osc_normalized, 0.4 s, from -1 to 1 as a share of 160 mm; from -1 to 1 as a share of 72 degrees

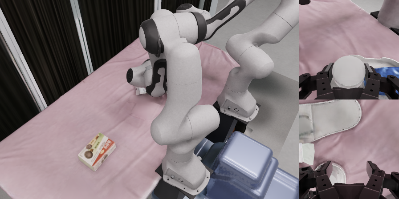R 322 -210 125, -11 7 -99, -49 -87 -1, 61. L 274 -103 48, -35 -72 -60, -90 44 0, 51. Camera -231 731 1086, 41 -50 -76, -76 -65 1

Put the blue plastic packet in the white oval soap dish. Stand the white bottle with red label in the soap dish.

[0.000, 0.000, 0.000, 0.000, 0.000, 0.000, -0.44, 0.006, 0.007, 0.015, 0.000, 0.000, 0.000, -0.56]
